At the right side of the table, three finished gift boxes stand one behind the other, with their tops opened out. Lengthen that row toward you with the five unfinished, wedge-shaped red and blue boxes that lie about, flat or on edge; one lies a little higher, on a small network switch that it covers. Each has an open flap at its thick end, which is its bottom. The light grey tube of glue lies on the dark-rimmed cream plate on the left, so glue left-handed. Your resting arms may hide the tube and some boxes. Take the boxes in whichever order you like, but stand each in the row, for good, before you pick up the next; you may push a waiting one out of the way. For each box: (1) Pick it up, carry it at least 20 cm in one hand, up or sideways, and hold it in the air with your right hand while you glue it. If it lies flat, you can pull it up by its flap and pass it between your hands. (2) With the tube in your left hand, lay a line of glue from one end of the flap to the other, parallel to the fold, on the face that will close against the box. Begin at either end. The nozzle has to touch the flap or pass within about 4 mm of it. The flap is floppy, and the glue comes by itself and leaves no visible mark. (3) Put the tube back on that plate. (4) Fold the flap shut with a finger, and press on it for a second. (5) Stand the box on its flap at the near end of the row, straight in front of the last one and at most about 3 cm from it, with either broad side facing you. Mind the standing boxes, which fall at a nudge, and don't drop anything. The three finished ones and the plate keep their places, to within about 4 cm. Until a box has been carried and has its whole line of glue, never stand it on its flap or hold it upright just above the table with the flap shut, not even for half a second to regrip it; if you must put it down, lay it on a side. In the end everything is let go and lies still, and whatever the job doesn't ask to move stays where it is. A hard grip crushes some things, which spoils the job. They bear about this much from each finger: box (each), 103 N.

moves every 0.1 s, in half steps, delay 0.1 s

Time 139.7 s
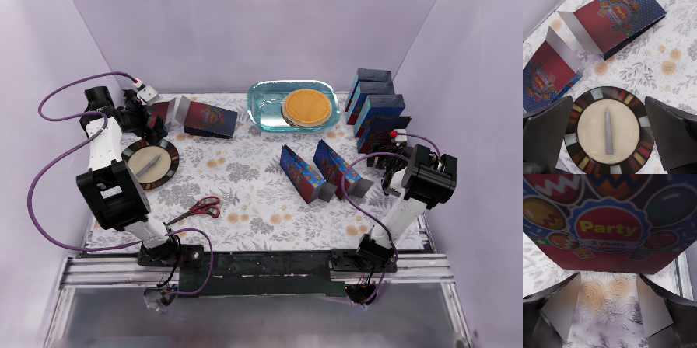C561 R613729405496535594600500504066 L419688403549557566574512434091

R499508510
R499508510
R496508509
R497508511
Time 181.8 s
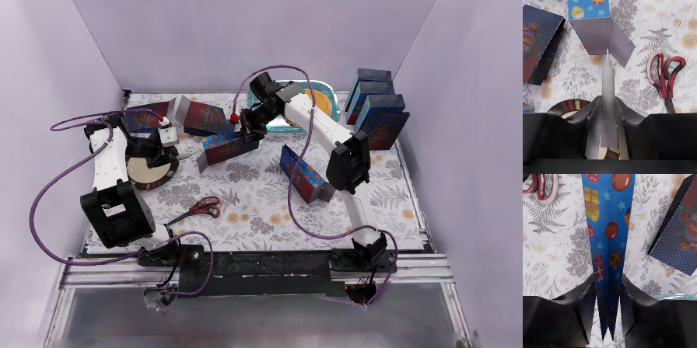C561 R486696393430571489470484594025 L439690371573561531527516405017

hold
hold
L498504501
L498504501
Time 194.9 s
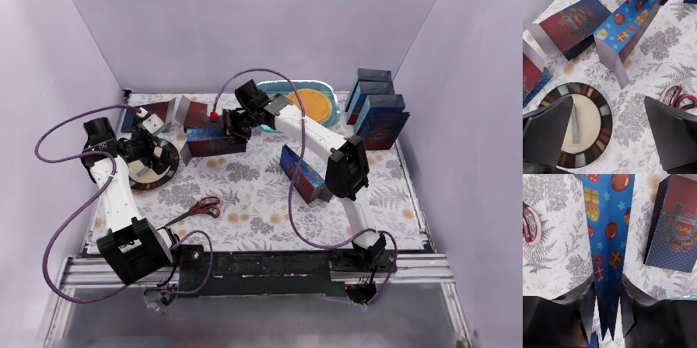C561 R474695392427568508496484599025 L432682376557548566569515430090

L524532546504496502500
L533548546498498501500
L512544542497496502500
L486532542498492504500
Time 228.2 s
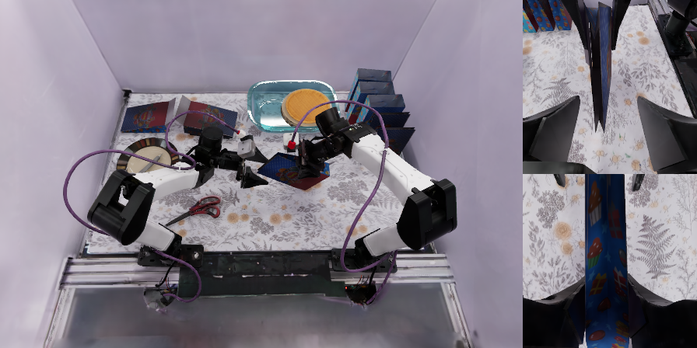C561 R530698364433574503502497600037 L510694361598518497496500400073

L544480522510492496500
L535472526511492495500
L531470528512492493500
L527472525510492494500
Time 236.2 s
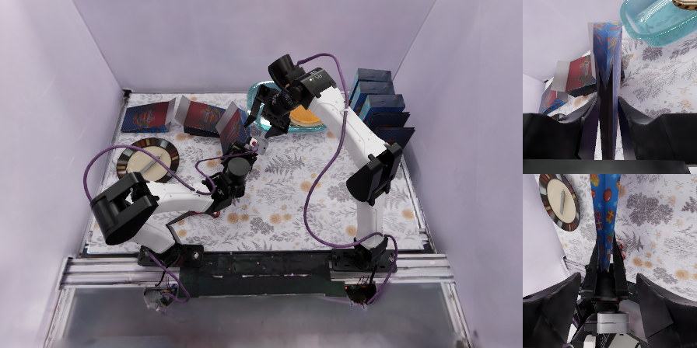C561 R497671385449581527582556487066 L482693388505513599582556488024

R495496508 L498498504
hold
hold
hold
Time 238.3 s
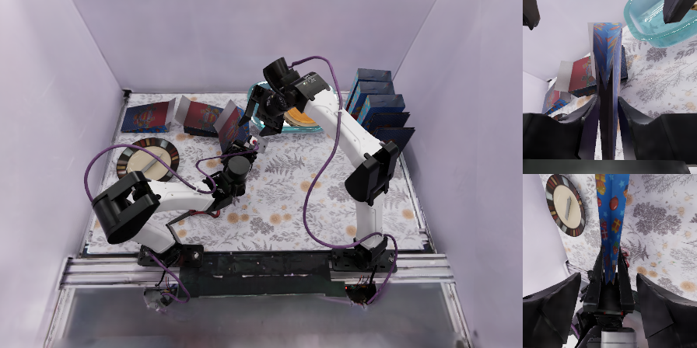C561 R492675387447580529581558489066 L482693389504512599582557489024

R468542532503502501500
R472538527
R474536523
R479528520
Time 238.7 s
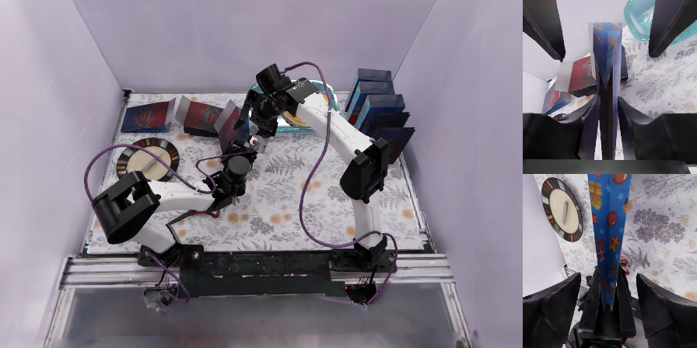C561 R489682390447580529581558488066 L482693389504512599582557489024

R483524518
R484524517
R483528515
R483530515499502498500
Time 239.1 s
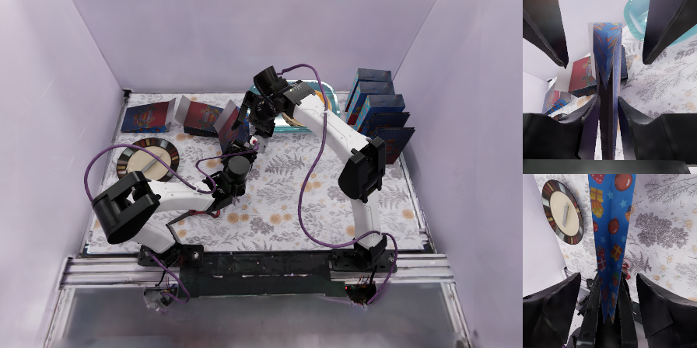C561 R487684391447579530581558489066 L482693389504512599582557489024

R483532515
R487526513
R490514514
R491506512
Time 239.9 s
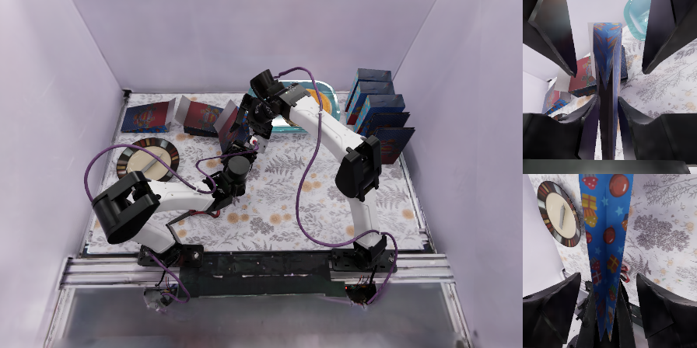C561 R485687392448580529581557488056 L482693389504512599582557489024

R495504508502500499460
R499496506503500501472
R500494504503500501474 L500496500
R499494503503500501474 L500496500
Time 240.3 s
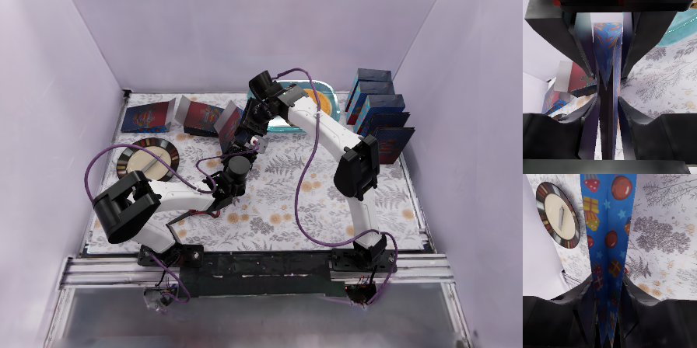C561 R485689392448580529581557488027 L482694389505513599581557489024

R500494504503500501474 L502496499
R499494503 L502496499
R499494503 L502496499
R499494503 L502496499
R500494504
R499494503
R501496502
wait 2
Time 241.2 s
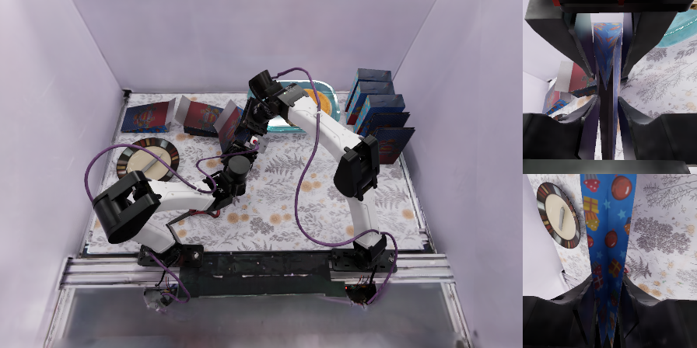C561 R485688393448580529581557488027 L482693389504513599581557489024

hold
L497500499501500497530
L497500499501500497530
L499500498501500497528
hold
R501500494 L499504498
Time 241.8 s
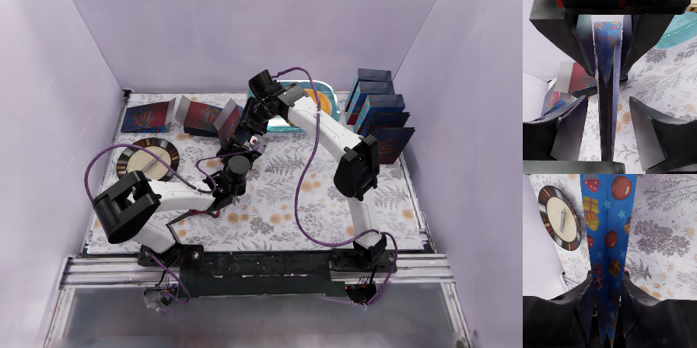C561 R485688394448580531581557489027 L482693389504512599582556490053

R501502494 L497504499
R501500494 L497504499
R501502494 L487506475498496504500
R501502494 L478510453495490508500
R501502494 L477510425494492509500
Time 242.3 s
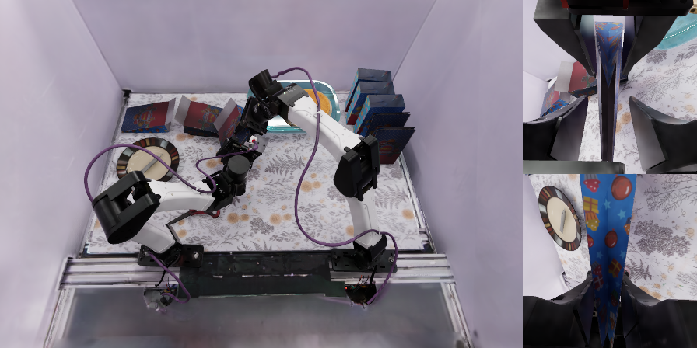C561 R485688394448580531581557489027 L482692388504511599583555491053

R501502494 L478516408493494511500
R502502496 L477524413491496515500
R502502496 L484514421490502518500
R502502496 L494502426487508520500
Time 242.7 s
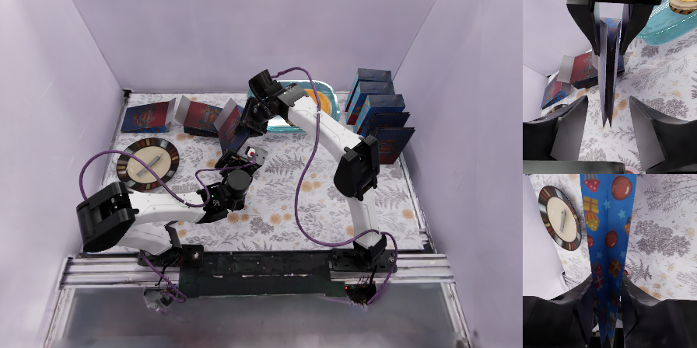C561 R484688394448580531581557489027 L482689375505511599584553490053

R501502494 L498498440489510521500
R501502494502492499490 L494474471485510521500
R501502494505486497490 L485452502482510520500
R502504496510478496490 L481436519478512521500
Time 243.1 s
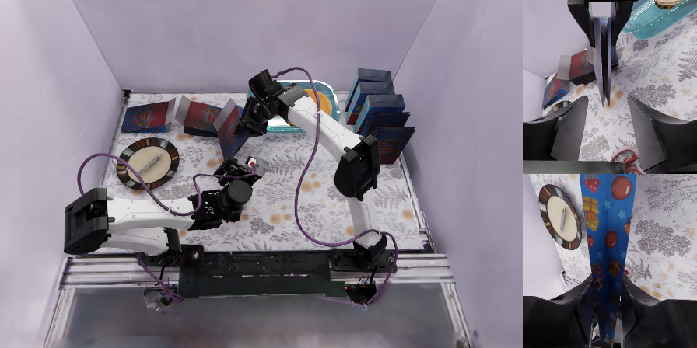C561 R484688393448580530581557490027 L484685367512515598582555482053

R501504494514472496490 L467444534473512524500
R502504496518468496490 L455468542467514530500
R501506497520466497490 L449492543463516535500
R502506499522462498490 L444518542455520537500
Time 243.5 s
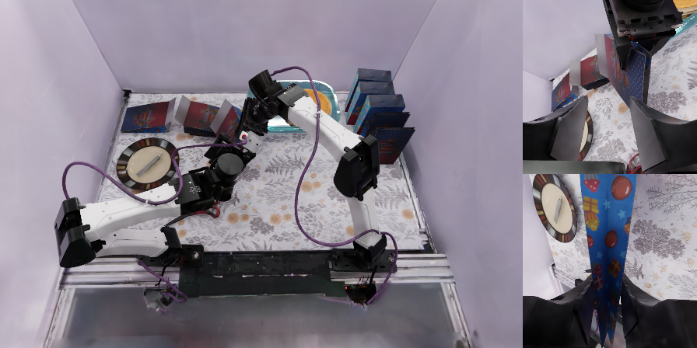C561 R485689392446579527583555504027 L476670375511524596581554477053

R498500501526460500490 L443528540452522537500
R499494506524464501490 L453536531456522532500
R500490507525464503490 L457550529454524528500
R501488509528464504490 L457564526452524525500
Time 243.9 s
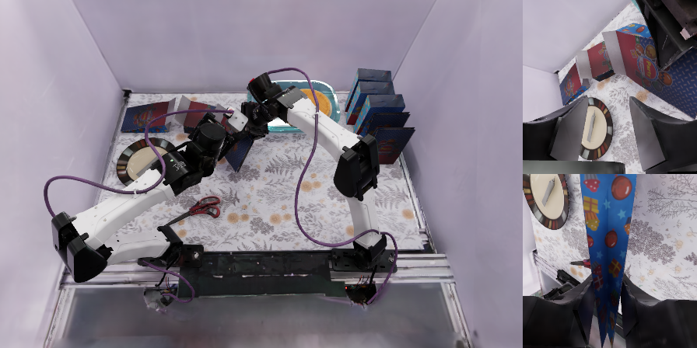C561 R485691390443579523582553523027 L466670382511541591575557466053

R501488509526466505490 L457560526454522521500
R502490508525466503490 L454560524457522515500
R501482506526464505490 L455560523457524510500
R500480507526464505490 L451560523458522507500
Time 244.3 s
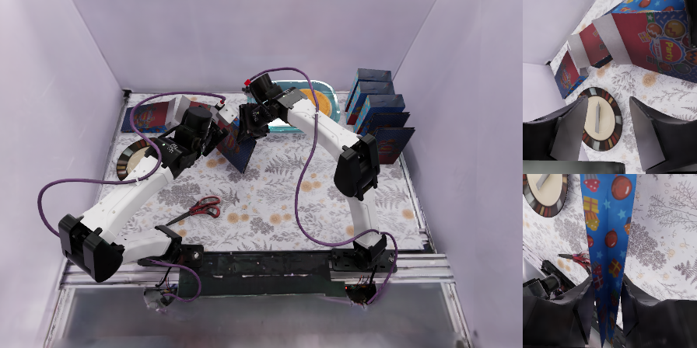C561 R485693390440577520577550540027 L456678387510557581570554453053

R501482509526464505490 L449562524459522502500
R500484507526466505490 L450562519462524495500
R500484507526466505490 L448564515461522491500
R500484507522474505490 L470548509471522492500
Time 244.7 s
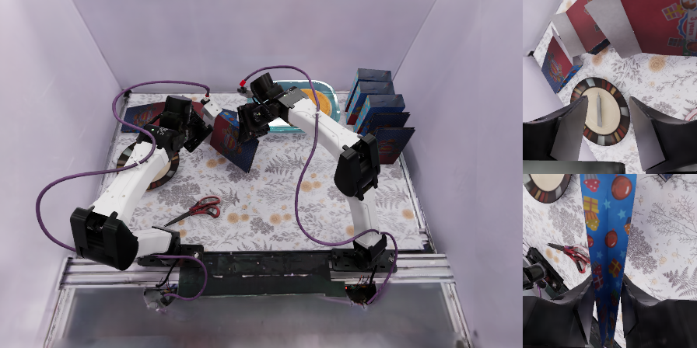C561 R486693390437576517570546554027 L445685392511569572570546445053

R500486507522472505490 L472546508475522487500
R501488506522472505490 L466548507478522483500
R501488506522468505490 L448554511476518480500
R500488507519474505490 L460546508478516483500
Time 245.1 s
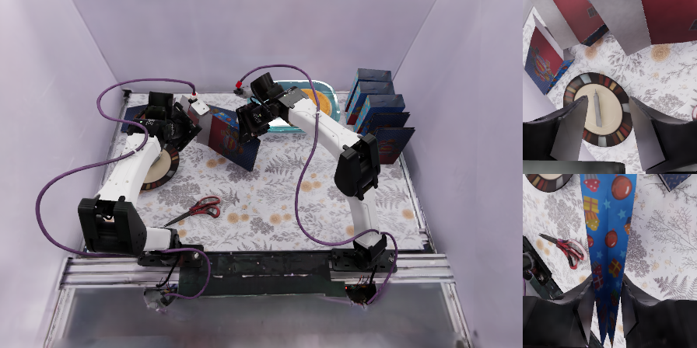C561 R486693390435574515562541567027 L437691394516575564570536439053

R500486507519474505490 L468544506482518478500
R500488507519472505490 L468542501487520475500
R500488504521468504490 L448546504488516470500
R500488504517474504490 L459542502490514476500
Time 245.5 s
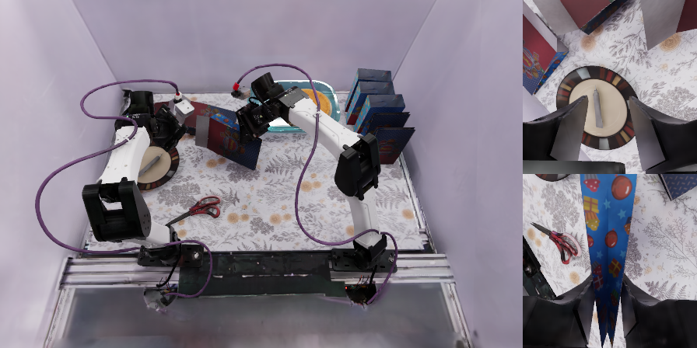C561 R486693390433573512552535578027 L425699396523579557573525436053

R500490504517474504490 L465542500493516474500
R500490504517472504490 L467538497498516471500
R500492504518470503490 L454542498500514465500
R500492504515474502490 L456538497500510469500
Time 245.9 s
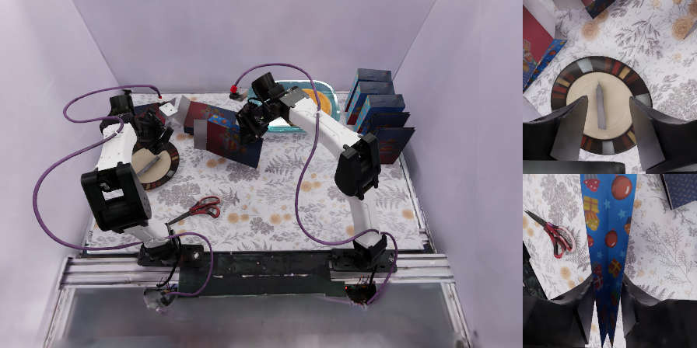C561 R487693390431572509542529586027 L415706396531577555575516436053

R499492506515472502490 L463540497503510470500
R499494506515472502490 L471536495505510471500
R497496507515472502490 L465534493507506472500
R499504506513476502490 L465534493508504474500
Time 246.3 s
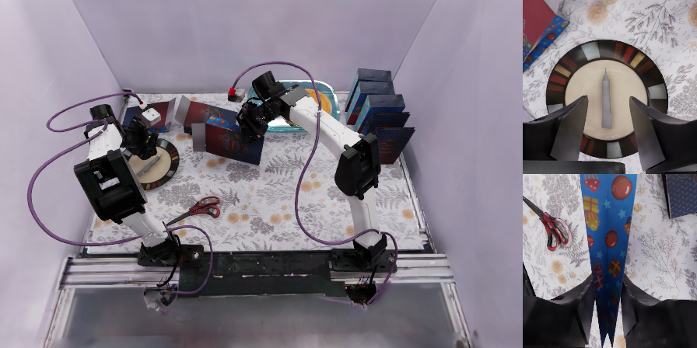C561 R487692390430571507532523592027 L407711395536575555578509437053

R499506506507482500490 L485522498508508479500
R499506506508480502490 L497518499507508481500
R499504506510478501490 L503520498506508482500
R499504506510476501490 L502522496506506482500
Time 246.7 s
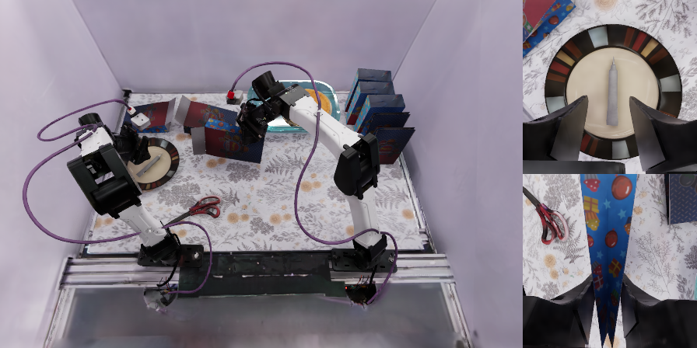C561 R487692390430571504522517596027 L401715394540572557579505439053

R499504506510478501490 L500524493503504482500
R499504506508480502490 L504524491503504482500
R501506502513472502490 L513520490501506483500
R501508502517462501490 L518516491501508483500
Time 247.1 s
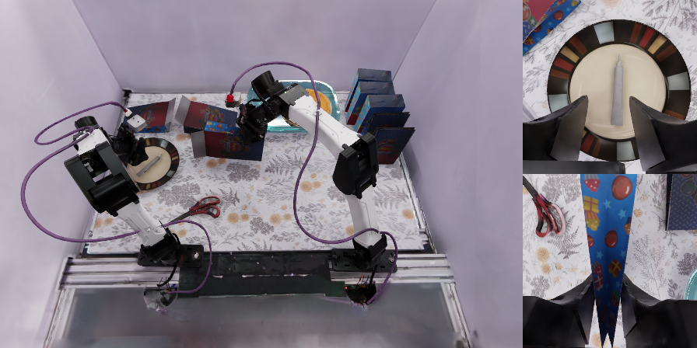C561 R487692390430571501512511599027 L398717394540570559580505440053

R501508502523454502490 L523514491499508484500
R501510502526450500490 L521514489499506484500
R503512498526448500490 L520512490499506484500
R503510498526448500490 L520512490499506484500
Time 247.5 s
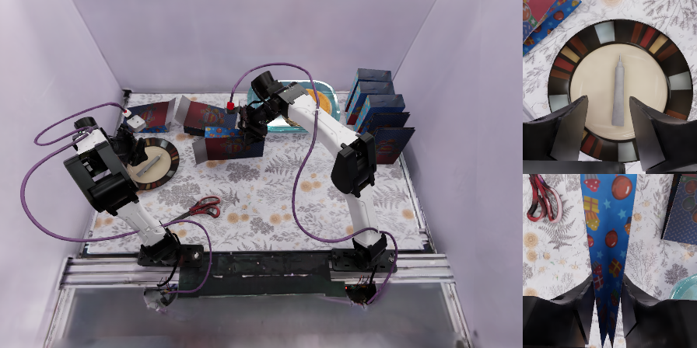C561 R488693390431572495492498600027 L398717394541570559579505439053

R501510497524450501490 L520512490498506485500
R501510497524452501490 L517510490498504489500
R499510498518462503490 L514504492498502492500
R499508498512470504490 L509500492
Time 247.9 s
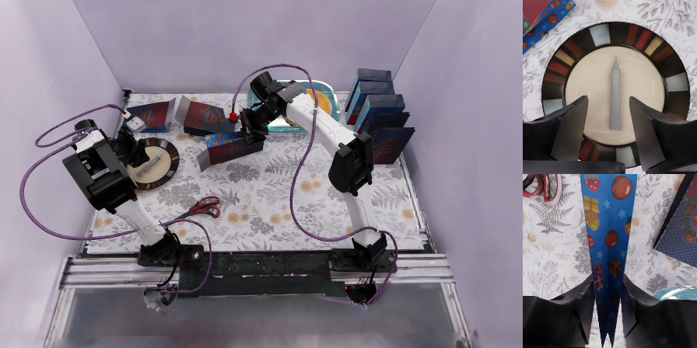C561 R488694390432573491473486595027 L400719394545568558578502438053

R497506499505480504490 L506500494
R497504499500488504490 L502500496
R497504499498492504490
R499504498497496502490
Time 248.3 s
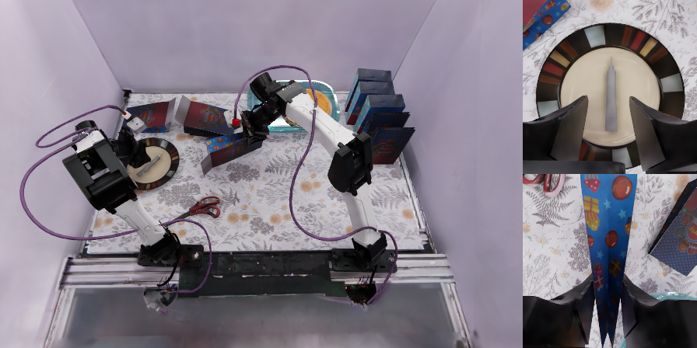C561 R488694390433573489463480591027 L401719393547567558578500437053

R499504498495496503490
R499504498
R499504498
hold
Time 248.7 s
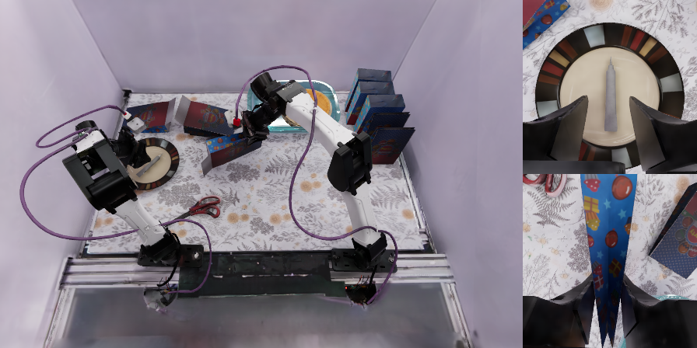C561 R488695391432572486462482591027 L401719393547567558578500437053

hold
hold
hold
hold
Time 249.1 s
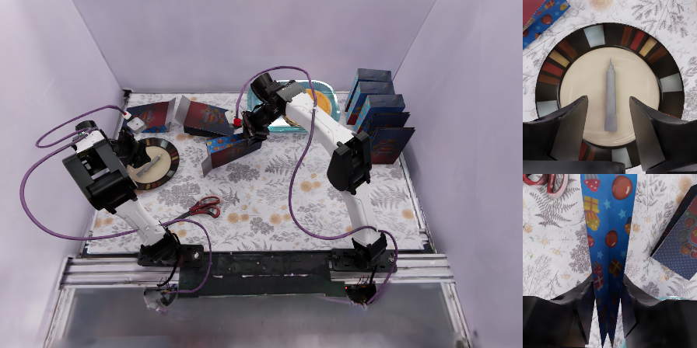C561 R488695390432572486462482591027 L401719393547567558578500437053

hold
L498514504502500503493
L498526508506502506493
L500546507505502504487
L499558510505502504492
L499562510502502503494
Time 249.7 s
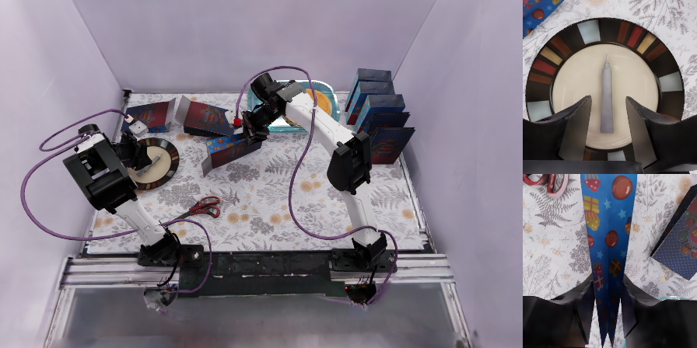C561 R488695390432572486462482591027 L402723392547567558578500437039

L501564506
L498544508
L497524511
L494512513
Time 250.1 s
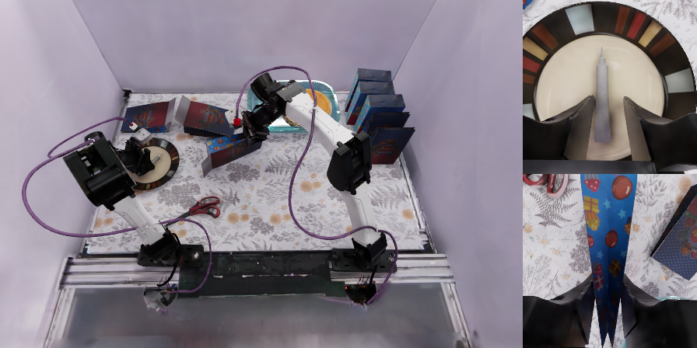C561 R488695390432572486462482591027 L403730391547567557578499437039

L496510512
L498510508
L500510507
L499510506498502501462
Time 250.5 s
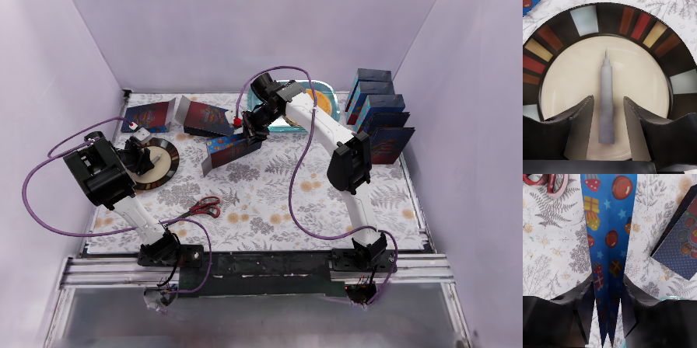C561 R488695390432572486462482591027 L402730392546567558578501437039

L499508503497502499462
L499504503498502501474
L499502503498502501485
L499500503500502500485
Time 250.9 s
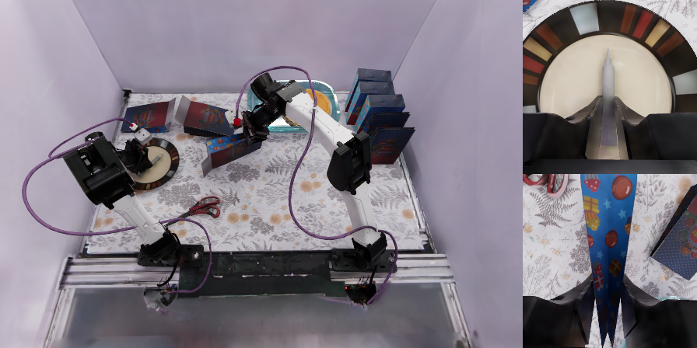C561 R488695390432572486462482591027 L402731392547567558578500437016

L499500503500502500485
L506484494496502498490
L510468486492502495490
L516432483495506496490
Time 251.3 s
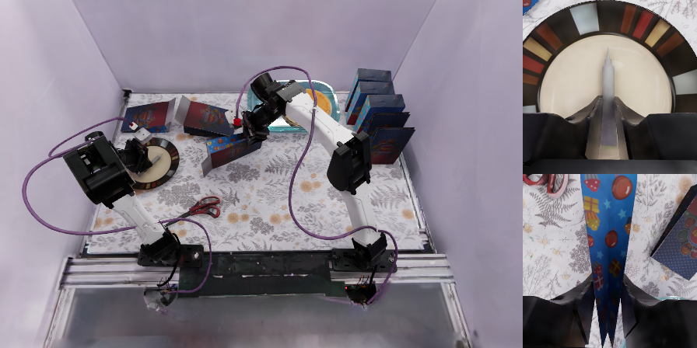C561 R488695390432572486462482591027 L402731393547567557578499437016

L517398485502512499490
L542378472511526503490
L566370459517538504490
L597380440517546501490
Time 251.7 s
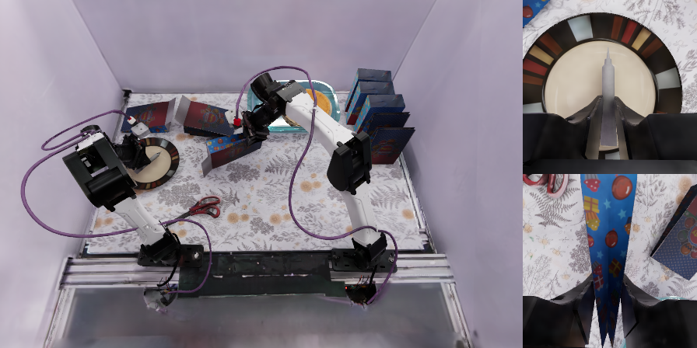C561 R488695390432572486462482591027 L404722391550568553574498433016

L614390430517550497490
L619392427519552493490
L620392424521552492490
L618392425521550492490
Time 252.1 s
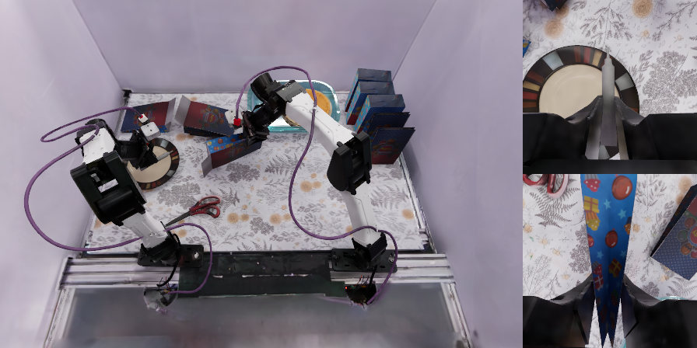C561 R488695390432572486462482591027 L417708382559568544556505417016

L617392428521548492490
L610396439521544492490
L605402445519540493490
L581428460514530492490
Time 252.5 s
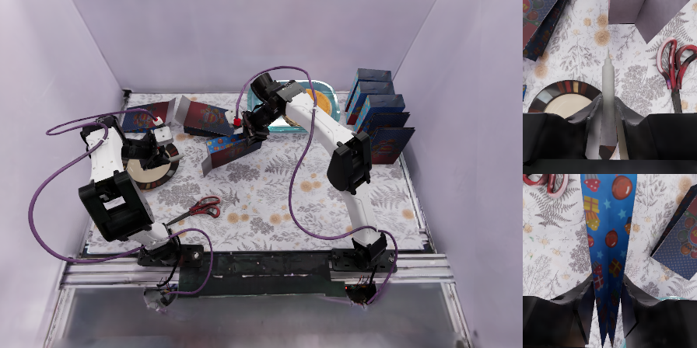C561 R488695390432572486462482591027 L434694373568565533532514406016

L559448470511518491490
L541464479508510490490
L533470485506506491490
L535470485506506491490
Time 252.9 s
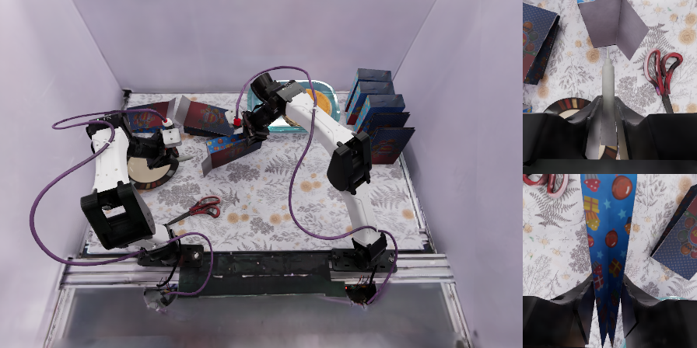C561 R488695390432572486462482591027 L439691370571565529524516404016

L531470486505504490490
L523472488505502490490
L517474490504500491490
L517476490503498489490
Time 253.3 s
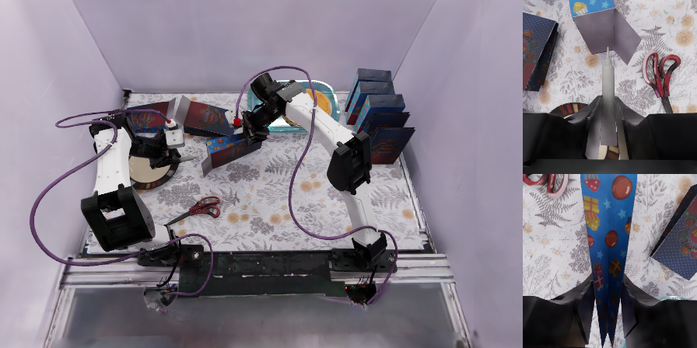C561 R488695390432572486462482591027 L442690370571565527521518404016

L517476490503498489490
L517476490504498491490
L515478491504500491490
L510484494502500492490
L507494496
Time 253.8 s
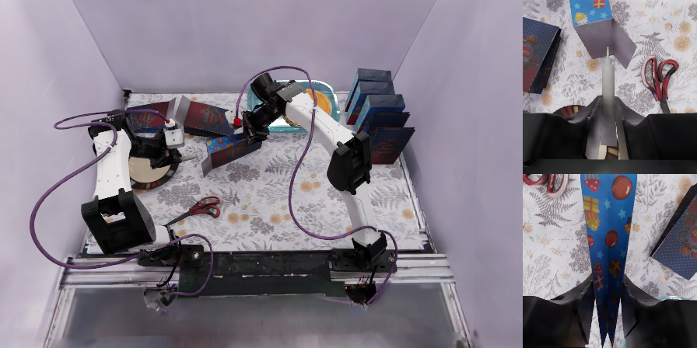C561 R488695390432572486462482591027 L443687369573562529522519404016

hold
hold
L497502502
L497502502
